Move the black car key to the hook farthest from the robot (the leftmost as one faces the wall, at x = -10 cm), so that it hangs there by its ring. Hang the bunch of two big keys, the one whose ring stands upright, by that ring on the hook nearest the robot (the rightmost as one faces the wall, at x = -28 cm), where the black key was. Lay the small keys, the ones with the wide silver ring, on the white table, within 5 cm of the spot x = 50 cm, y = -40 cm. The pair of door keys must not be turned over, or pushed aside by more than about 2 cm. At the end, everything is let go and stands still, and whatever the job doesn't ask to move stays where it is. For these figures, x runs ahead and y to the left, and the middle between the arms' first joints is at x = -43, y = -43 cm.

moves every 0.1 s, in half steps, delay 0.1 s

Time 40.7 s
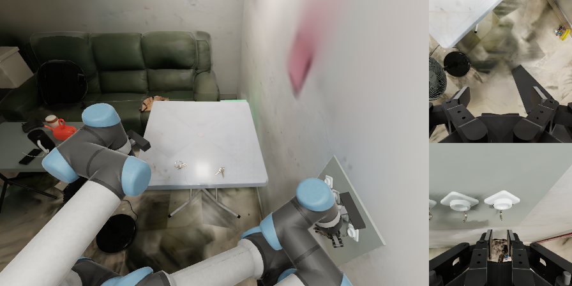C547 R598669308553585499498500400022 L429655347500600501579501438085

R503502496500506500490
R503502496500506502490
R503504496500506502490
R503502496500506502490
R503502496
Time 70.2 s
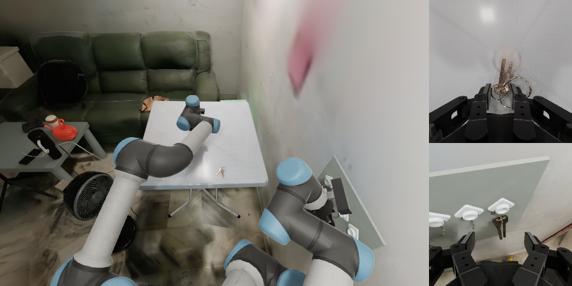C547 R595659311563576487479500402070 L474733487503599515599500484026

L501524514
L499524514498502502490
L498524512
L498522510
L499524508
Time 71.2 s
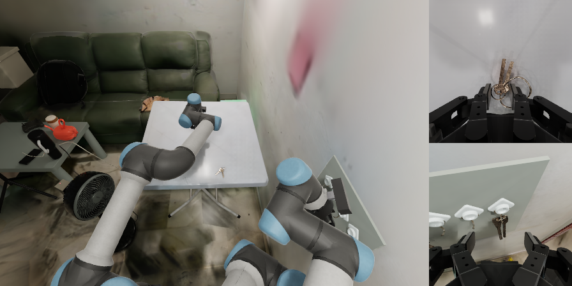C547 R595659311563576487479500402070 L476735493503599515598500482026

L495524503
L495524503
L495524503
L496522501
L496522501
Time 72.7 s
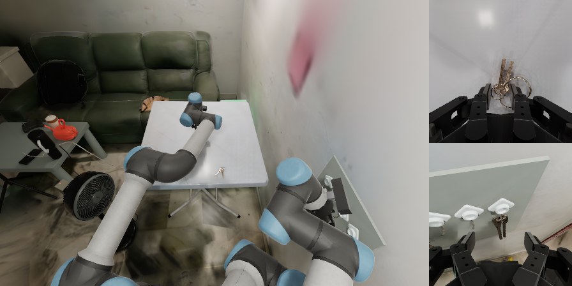C547 R595659311563576487479500402070 L477736497503599515598500482026

L494520497
L496512499
L498508498
L498506500
L500504500
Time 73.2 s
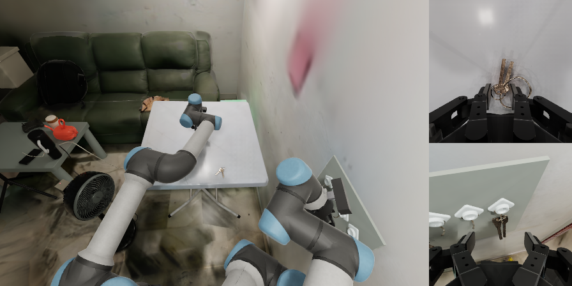C547 R595659311563576487479500402070 L476738496503599514598500482026

L500502500
hold
hold
L502496502
hold
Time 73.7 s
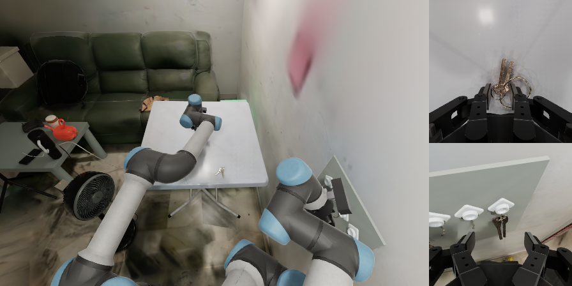C547 R595659311563576487479500402070 L476738496503599514598500482026

hold
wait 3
L500502498
L500504498
L500506500
hold
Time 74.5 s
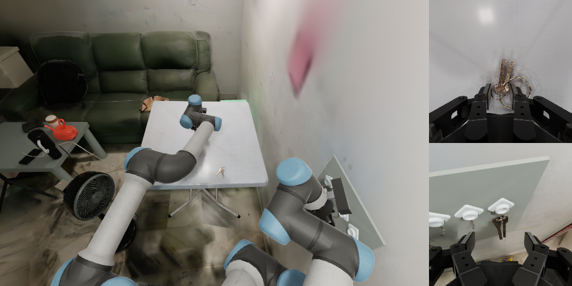C547 R595659311563576487479500402070 L476739496503599514598500482026

L502502502
L500504500
L500506500
L500506500
L500504500
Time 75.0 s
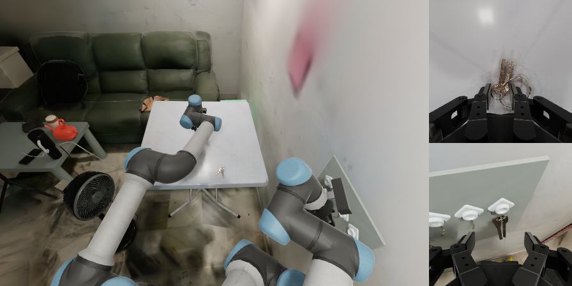C547 R595659311563576487479500402070 L476740496503599514598500482026

L500506500
L500508500
L500508500
L500508500
L500506500
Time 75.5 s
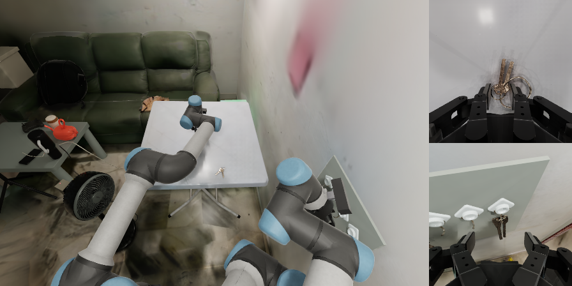C547 R595659311563576487479500402070 L476741496503599514598500482026

L500504500
hold
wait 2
L500502500502502500514
L500502500502502500510
L500498500500500500510
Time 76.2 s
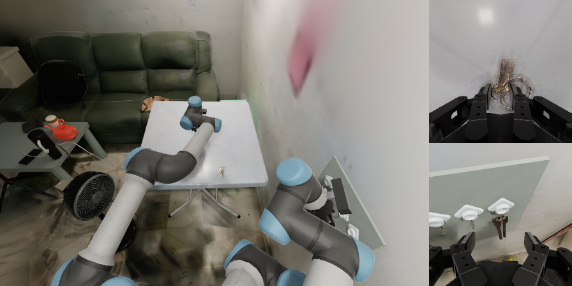C547 R595659311563576487479500402070 L476743496503599515598500481032

L502490502
L502494502
hold
hold
hold
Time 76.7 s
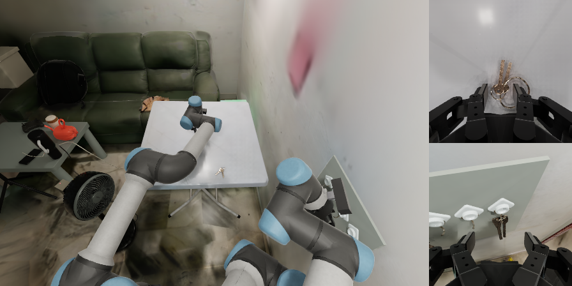C547 R595659311563576487479500402070 L476741496503599515598500482036

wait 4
L499482496
L498462491
L498424479500500500523
L501398472502500500523
L503376464502500498540
L503372462502500498534
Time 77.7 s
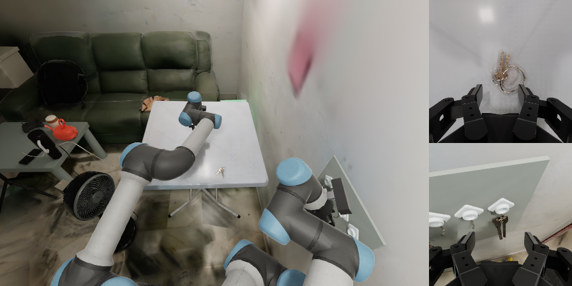C547 R595659311563576487479500402070 L476730492502599514598500482055

L502408476502500498526
L502450490502500500516
L504482501
L504484501
L504486501
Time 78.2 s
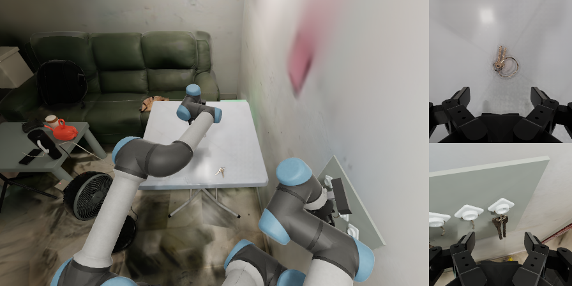C547 R595659311563576487479500402070 L476718488502599514598500482085

L502482502
L502488500
L502492500
L502494500
L500496502
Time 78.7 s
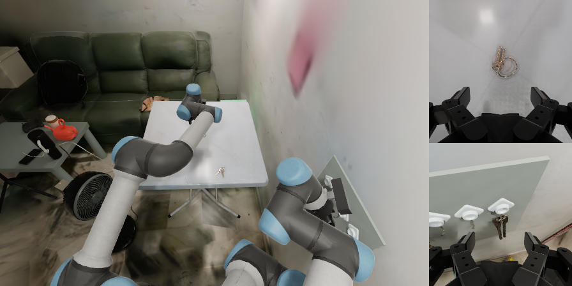C547 R595659311563576487479500402070 L476717488503599515598500481085

hold
hold
hold
hold
hold
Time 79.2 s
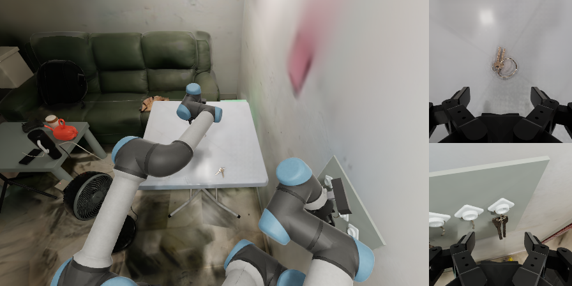C547 R595659311563576487479500402070 L476717488503599515598500482085

hold
hold
hold
hold
hold
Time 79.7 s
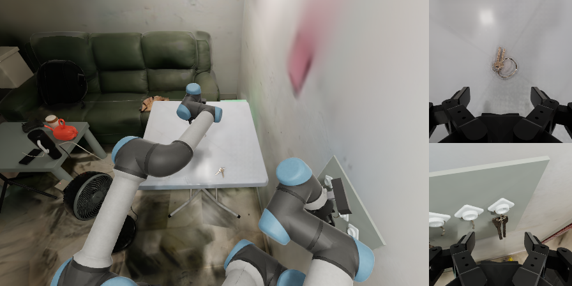C547 R595659311563576487479500402070 L476716488503599515598500482085

hold
hold
hold
hold
hold
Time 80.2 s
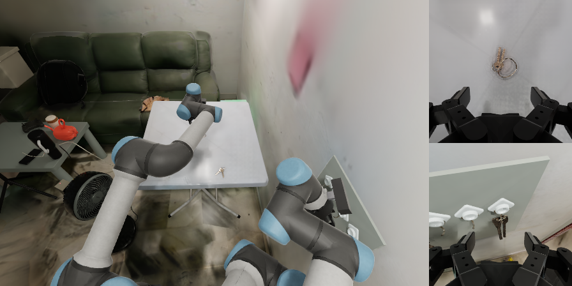C547 R595659311563576487479500402070 L476716488503599515598500481085

done
